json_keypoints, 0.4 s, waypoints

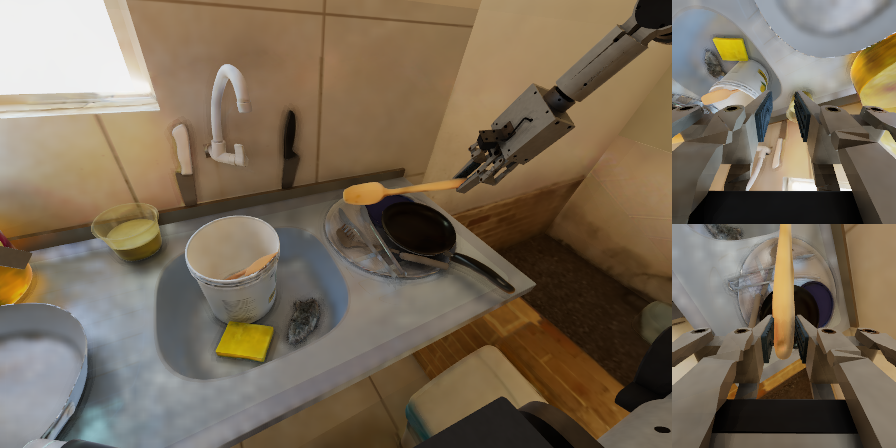R 485 -455 231, 40 11 -91, 88 -33 34, 20. L 512 237 219, 45 -29 -85, 47 88 -5, 23. Base. Head -24 39. Camera 160 -19 484, 69 -35 -63, -39 -92 8
{"right": {"points": [437.2, -467.7, 340.6, 467.3, -448.1, 224.4, 502.5, -461.4, 238.1]}, "left": {"points": [458.5, 271.6, 320.7, 522.0, 256.2, 217.8, 501.8, 218.6, 219.9]}, "base": [0.0, 0.0, 0.000], "head": [-0.419, 0.682]}

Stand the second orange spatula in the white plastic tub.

{"right": {"points": [439.0, -353.7, 408.2, 493.7, -355.8, 300.9, 510.7, -356.1, 311.4]}, "left": {"points": [458.4, 271.6, 320.9, 522.1, 256.6, 218.0, 501.6, 218.3, 220.1]}}
